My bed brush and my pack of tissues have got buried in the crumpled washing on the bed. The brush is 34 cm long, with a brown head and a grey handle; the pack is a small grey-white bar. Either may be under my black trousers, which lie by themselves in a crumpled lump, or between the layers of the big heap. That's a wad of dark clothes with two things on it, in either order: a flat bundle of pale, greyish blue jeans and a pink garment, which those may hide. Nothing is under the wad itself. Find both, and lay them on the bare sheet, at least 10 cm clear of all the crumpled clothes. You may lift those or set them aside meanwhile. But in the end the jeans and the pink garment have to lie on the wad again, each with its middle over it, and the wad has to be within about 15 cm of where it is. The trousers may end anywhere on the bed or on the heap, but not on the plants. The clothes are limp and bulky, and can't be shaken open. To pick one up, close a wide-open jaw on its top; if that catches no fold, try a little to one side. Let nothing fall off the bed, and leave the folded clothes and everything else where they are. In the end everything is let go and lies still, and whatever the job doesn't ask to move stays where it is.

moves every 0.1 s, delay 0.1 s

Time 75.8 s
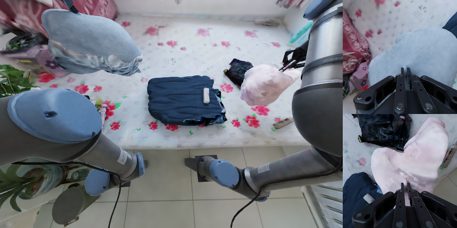C567 R667600364500600500571500429009 L399555392496593537577527442009

hold
hold
hold
hold
hold
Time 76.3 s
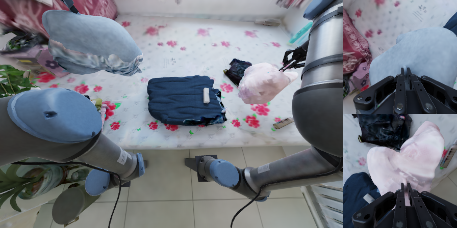C567 R667600364500600500571500429009 L399555392496593537577527442009

hold
hold
hold
hold
hold
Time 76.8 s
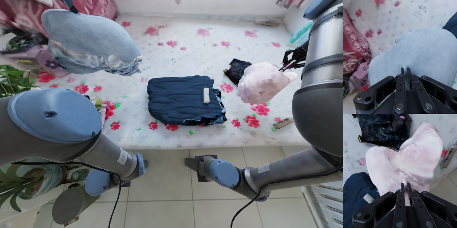C567 R667600364500600500571500429009 L399555392496593537577527442009

hold
hold
hold
hold
hold
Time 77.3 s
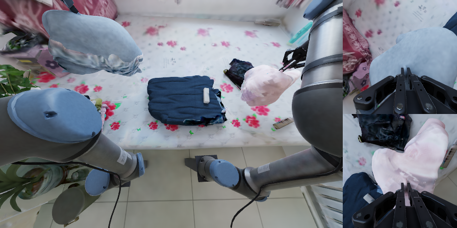C567 R667600364500600500571500429009 L399555392496593537577527442009

hold
hold
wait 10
R536526502
R604578495
R597573494
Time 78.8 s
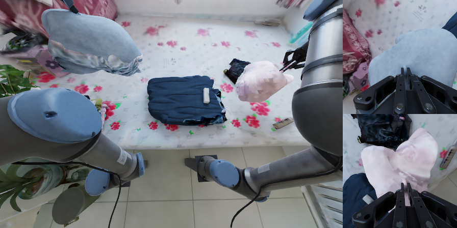C567 R679609365500600500571500430009 L399555392496593537577527442009

R589572485
R535529493
R529524494
R500502501
hold
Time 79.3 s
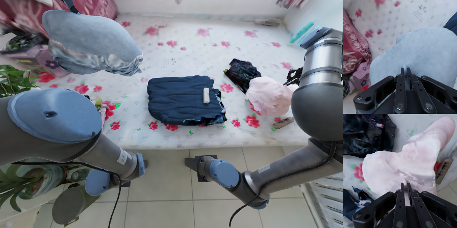C567 R702626361500600500571500429010 L399555392496593537577527442009

R499502500
R499502500
R499502500
hold
hold
